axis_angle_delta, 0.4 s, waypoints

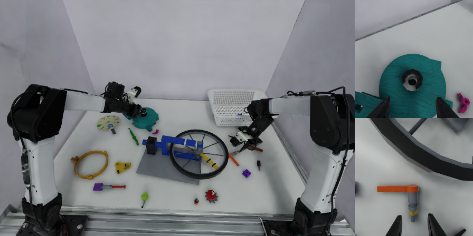R 329 -278 55, -10 40 -91, 85 51 13, 32. L 516 216 111, 66 -40 -63, -51 -86 0, 50. Camera -174 11 666, 75 0 -66, 2 -100 2

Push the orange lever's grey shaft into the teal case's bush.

right position: -0.5 0.9 -2.0; rotation: 0.04 0.87 0.50 0.8; gripper: 3.3
left position: 0.0 0.0 0.0; rotation: 0.90 -0.17 -0.39 0.1; gripper: 5.0
